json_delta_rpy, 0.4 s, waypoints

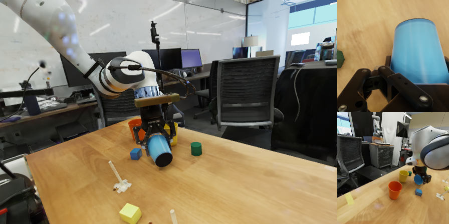R 565 -44 43, -16 -37 -91, -94 34 2, 73. Camera 289 -464 331, 60 75 -29, 76 -64 -10

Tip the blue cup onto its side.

{"arm": {"position": {"x": 8.9, "y": -17.7, "z": -13.8}, "rotation": {"roll": -7.1, "pitch": 1.6, "yaw": -1.7}, "grip": 0.37}}
